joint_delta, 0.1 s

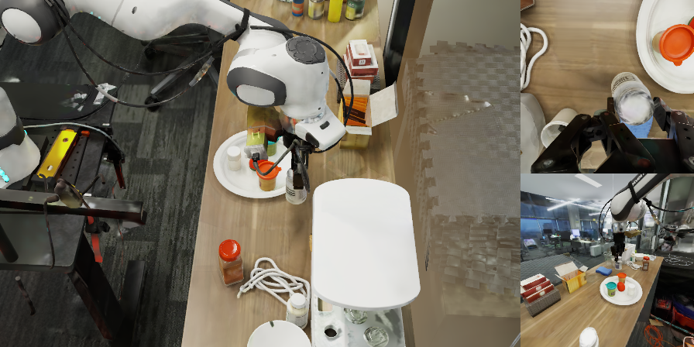R joints -9 37 -2 -82 1 119 -12, 711 -124 124, 0 1 -100, -2 100 1, 43. Camera 684 -959 1147, -4 63 -77, 100 6 0

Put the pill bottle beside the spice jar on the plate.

R507408498400496507506460
